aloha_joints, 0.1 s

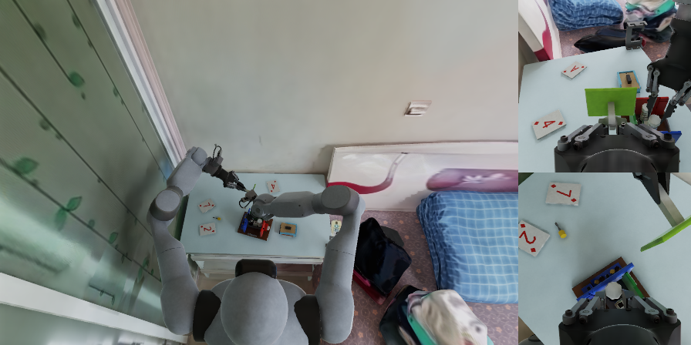R joints 45 79 -100 93 136 -27 21, 502 62 106, 27 25 -93, 67 -74 0, 24. L joints -30 -64 92 -37 -72 -19 80, 606 92 196, -19 -72 -67, -97 26 -1, 10. Camera -103 -24 1396, 56 3 -83, 3 -100 -2
[-0.523, -1.124, 1.611, -0.644, -1.255, -0.330, 1.399, 0.11, 0.781, 1.371, -1.745, 1.631, 2.369, -0.466, 0.373, 0.27]

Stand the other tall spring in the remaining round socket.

[-0.523, -1.124, 1.611, -0.644, -1.255, -0.330, 1.399, 0.00, 0.779, 1.371, -1.746, 1.627, 2.364, -0.469, 0.371, 0.11]
